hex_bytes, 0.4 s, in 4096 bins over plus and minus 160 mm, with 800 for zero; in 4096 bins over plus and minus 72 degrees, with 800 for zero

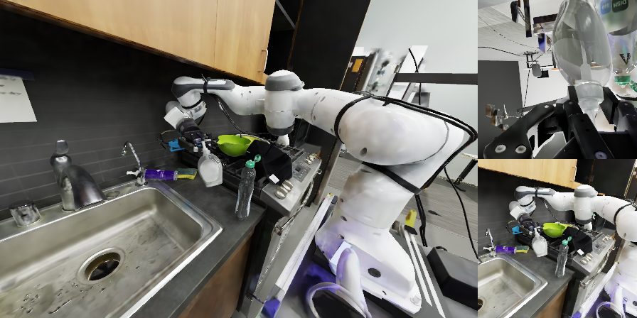R -97 192 506, 62 30 -73, 78 -11 61, 31. Camera 382, 5 38 92, 99 -13 0

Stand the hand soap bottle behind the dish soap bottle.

8D18949C6562950640FF0
